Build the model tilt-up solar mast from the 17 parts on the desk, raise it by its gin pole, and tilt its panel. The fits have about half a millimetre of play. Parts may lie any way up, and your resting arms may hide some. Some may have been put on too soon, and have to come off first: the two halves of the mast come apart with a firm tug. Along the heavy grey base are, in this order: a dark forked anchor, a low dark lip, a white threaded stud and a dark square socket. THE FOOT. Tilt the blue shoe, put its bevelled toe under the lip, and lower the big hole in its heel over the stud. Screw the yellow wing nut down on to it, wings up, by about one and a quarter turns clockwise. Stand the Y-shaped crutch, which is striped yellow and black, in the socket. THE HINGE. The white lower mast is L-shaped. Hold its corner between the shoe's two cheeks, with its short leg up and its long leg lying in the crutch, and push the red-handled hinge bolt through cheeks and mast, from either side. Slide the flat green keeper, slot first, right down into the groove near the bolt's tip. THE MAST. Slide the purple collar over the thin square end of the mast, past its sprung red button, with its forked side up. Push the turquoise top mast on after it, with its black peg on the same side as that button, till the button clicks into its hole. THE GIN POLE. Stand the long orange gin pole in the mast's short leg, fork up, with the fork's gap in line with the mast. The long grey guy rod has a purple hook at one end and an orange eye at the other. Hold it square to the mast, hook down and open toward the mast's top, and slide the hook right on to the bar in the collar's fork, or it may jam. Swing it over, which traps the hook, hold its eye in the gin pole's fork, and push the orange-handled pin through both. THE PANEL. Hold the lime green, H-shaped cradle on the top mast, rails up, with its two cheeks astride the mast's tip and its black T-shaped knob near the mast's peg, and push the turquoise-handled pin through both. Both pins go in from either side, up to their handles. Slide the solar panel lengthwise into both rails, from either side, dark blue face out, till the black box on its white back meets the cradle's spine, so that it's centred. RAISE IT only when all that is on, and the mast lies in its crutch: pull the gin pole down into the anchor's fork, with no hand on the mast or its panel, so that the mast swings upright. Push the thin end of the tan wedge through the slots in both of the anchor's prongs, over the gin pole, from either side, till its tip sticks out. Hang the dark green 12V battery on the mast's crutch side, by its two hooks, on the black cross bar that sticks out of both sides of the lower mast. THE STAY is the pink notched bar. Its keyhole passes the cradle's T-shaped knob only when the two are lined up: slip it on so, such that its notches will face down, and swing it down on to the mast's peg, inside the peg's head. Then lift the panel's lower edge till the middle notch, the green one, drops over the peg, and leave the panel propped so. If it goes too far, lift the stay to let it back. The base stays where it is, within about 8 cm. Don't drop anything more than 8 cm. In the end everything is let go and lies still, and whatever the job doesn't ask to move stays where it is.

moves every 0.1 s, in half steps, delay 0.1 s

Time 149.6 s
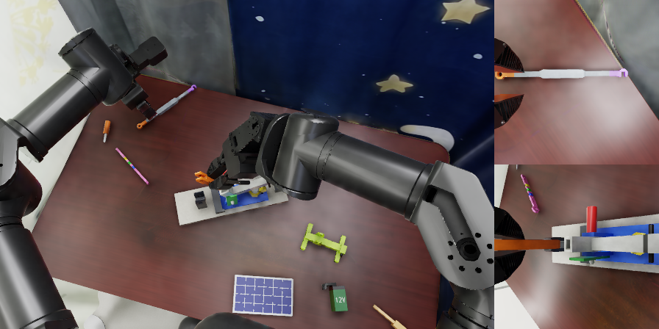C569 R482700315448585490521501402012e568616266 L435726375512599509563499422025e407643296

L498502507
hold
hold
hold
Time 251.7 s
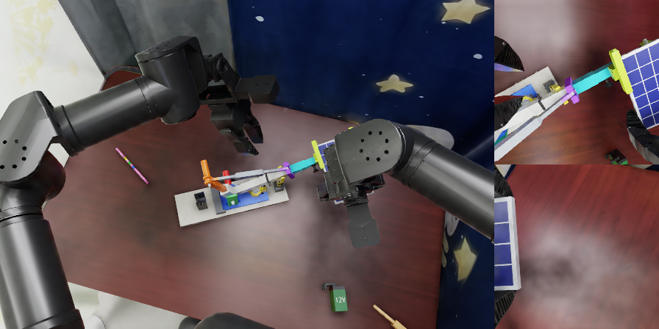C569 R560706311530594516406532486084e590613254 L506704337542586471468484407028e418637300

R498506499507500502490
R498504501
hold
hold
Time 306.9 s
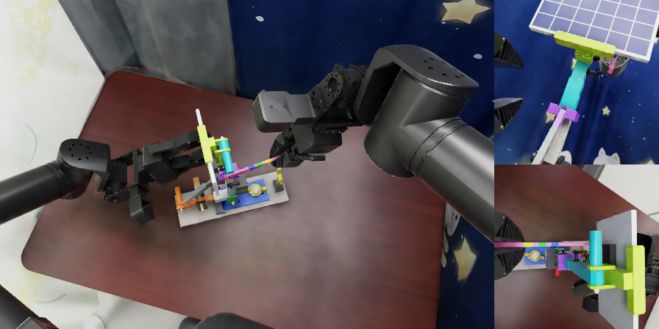C569 R513662313462592492478499597005e574586242 L484685333592471527535592481034e381653275

hold
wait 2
R496502507
R494504516
R496502514
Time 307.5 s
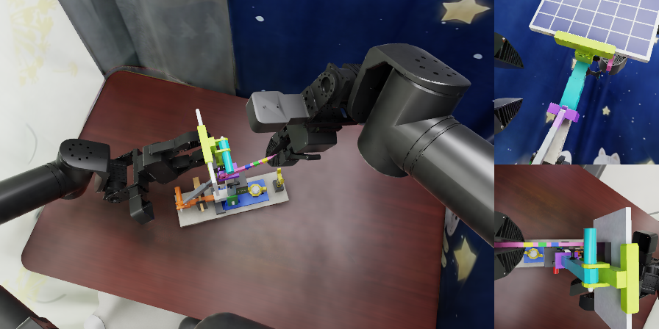C569 R512662314462592493478498597005e573586243 L484685333592471527535592481034e381653275

R496500509e512516513
R497498505e513514509
hold
hold
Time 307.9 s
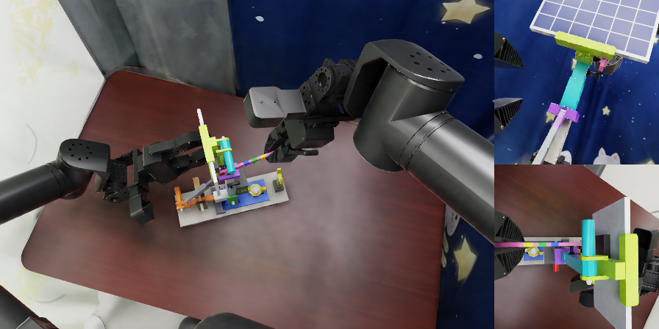C569 R512663315462592493478499597005e573588245 L484685333592471527535592481034e381653275

hold
hold
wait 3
R500500500499498502496
hold
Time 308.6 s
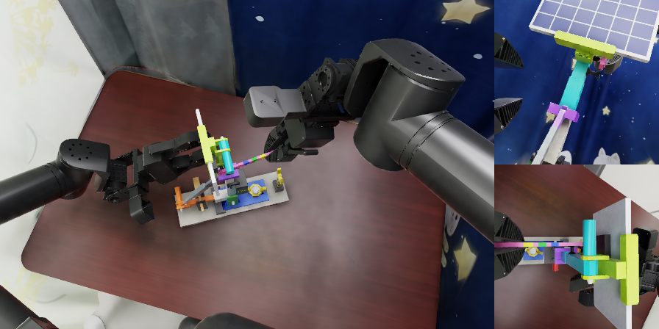C569 R512662315462592492477499597005e573588245 L484685333592471527535592481034e381653275

R501502504
R499500504
R497502505
R497502505e510516512
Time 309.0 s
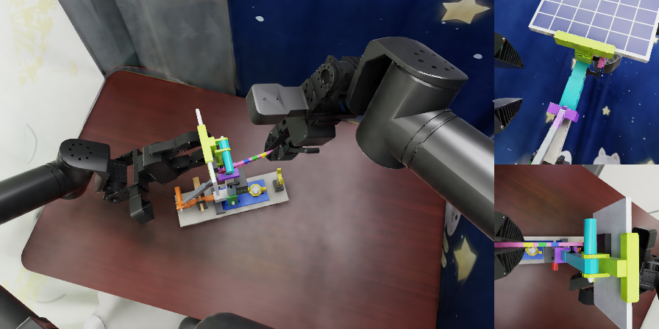C569 R512662316461592492477499597005e574589245 L484685333592471527535592481034e381653275

R497502505e510520514
R496500507
R496500509
R496500509
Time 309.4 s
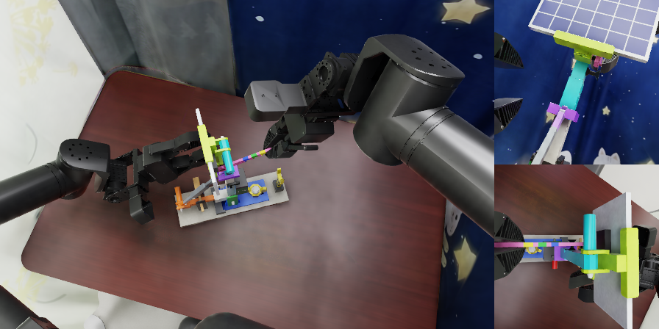C569 R511662318461592492477499597005e575591247 L484685333592471527535592481034e381653275

R497502505
Re504510507
hold
hold
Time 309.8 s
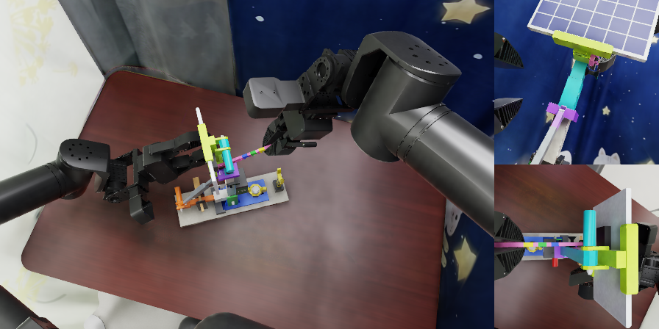C569 R511662319461592492477499597005e575592248 L484685333592471527535592481034e381653275

hold
hold
R500504500497500505496
R502510501497500511496
R504512501496500516496
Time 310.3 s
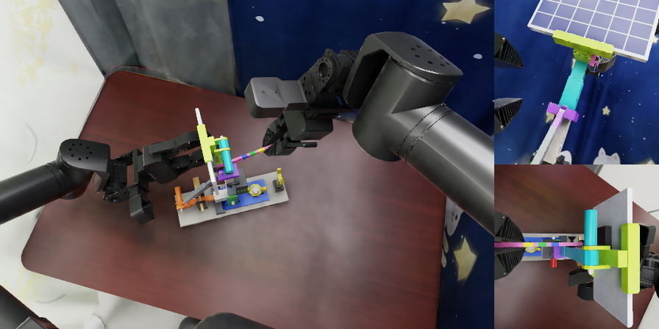C569 R511663319459591491477499597005e576593249 L484685333592471527535592481034e381653275

R502514501496500516496
R501514502494500516496
R502514501494500516496
R502516501495500518496
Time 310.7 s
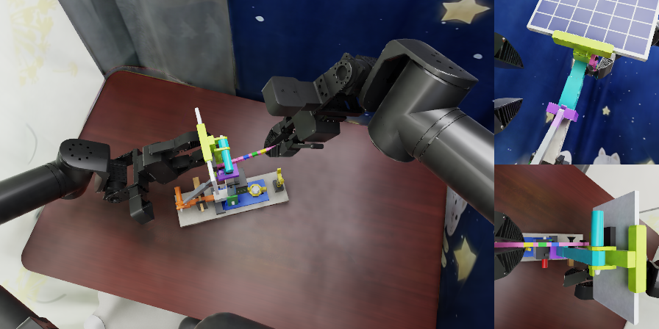C569 R512666319449585488477499597005e581599250 L484685333592471527535592481034e381653275

R501518502496500522496
R501520502495500524496e536550508
R500522500494500523496
R498520499494500523496
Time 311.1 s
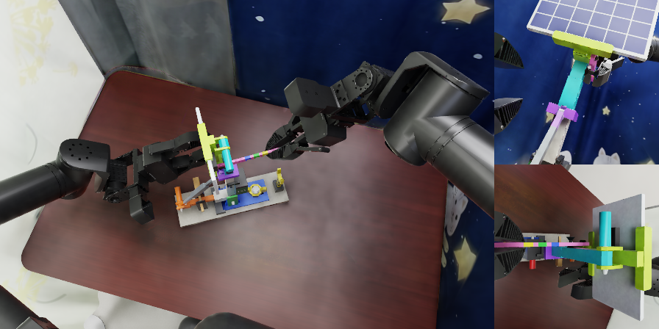C569 R512670319437576485476499597005e588607252 L484685333592471527535592481034e381653275

R498520499494500523496
R498520501495500524496
R498520501495500524496
R496520499494500523496
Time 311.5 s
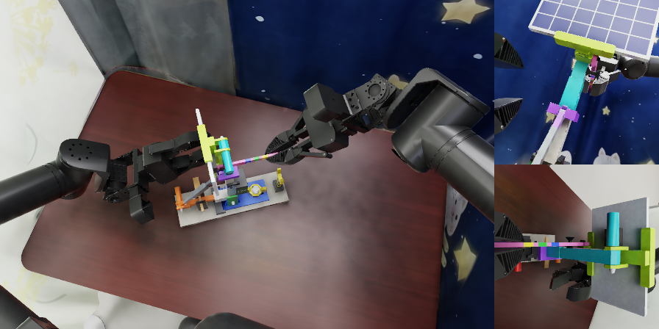C569 R512674319425564482476499597005e592616253 L484685333592471527535592481034e381653275

R496520499494500523496
R496520499494500523496
R494520500493502525496
R493520498493500525496
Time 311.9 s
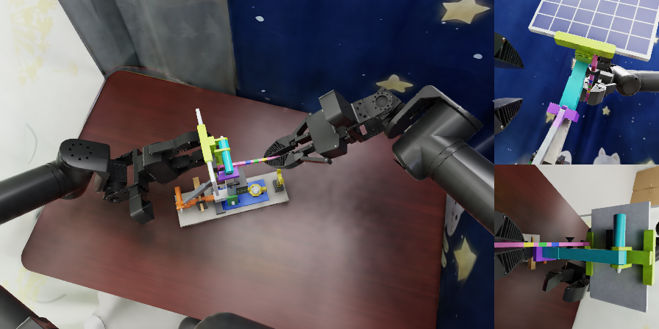C569 R511678318416550480476499597005e595626255 L484685333592471527535592481034e381653275

R493520498494500523496
R492518500494500523496
R491518498494500523496
R489518499496500522496
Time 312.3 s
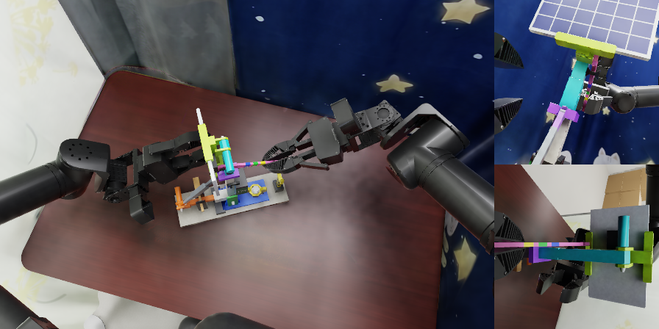C569 R509682318409534478476499597005e595636256 L484685333592471526535592481034e381653275

R489514499495500520496
R492508500497500511496
R496502499
hold
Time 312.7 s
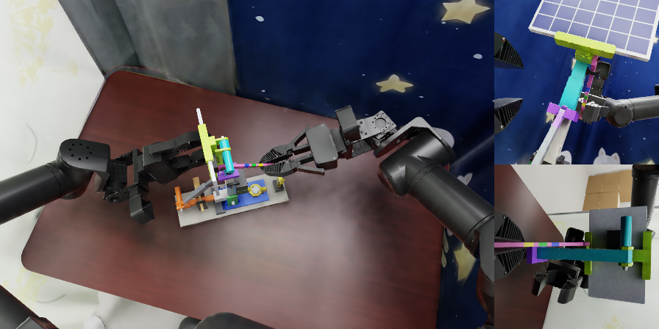C569 R508684318405523477476499597005e594644257 L484685333592471526535592481034e381653275

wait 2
R498500501500500500514
R498500501500500500514
R500500500500500500511
R500500500500500500505
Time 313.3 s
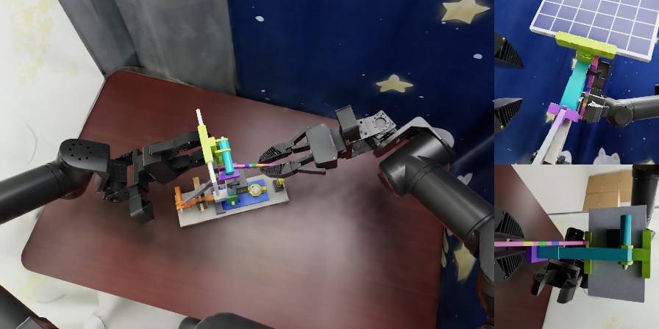C569 R508684318405523477476499597014e594644257 L484685333592471526535592481034e381653275

hold
hold
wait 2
R518496505
R538490510
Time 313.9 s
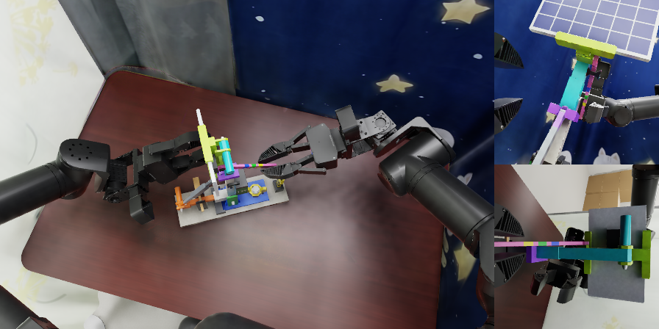C569 R508684318406523477476499597017e595644257 L484685333592471526535592481034e381653275

R551482519506502498500
R554478522512502499500
R511460532534498496482
R470446540552496493482
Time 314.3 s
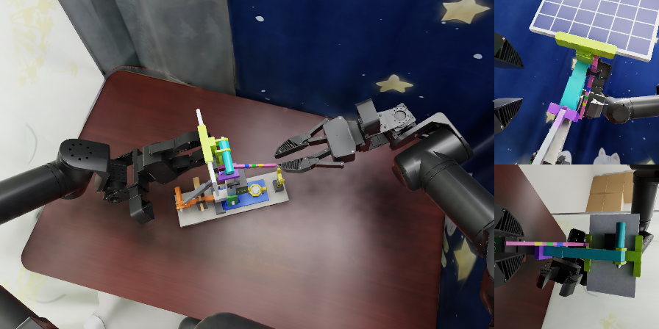C569 R516680321406526478475492597014e595642256 L484685333592471526535592481034e381653275

R423436537557492494489
R402442535554494493500
R396458522548494494500
R403468516543494496500
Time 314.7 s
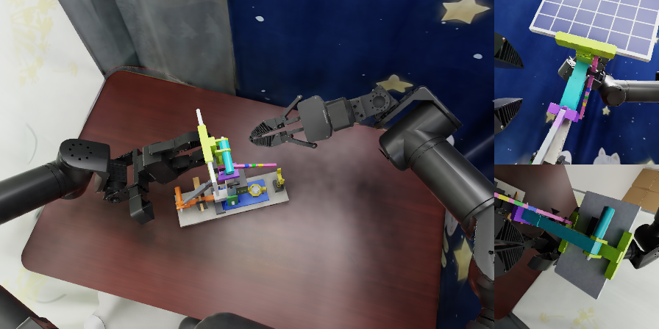C569 R500670328408538488470456585000e588636261 L484685333592471526535592481034e381653275

R431486507528496496500
R455494503520498496500
R482500503510498497500
R493500498
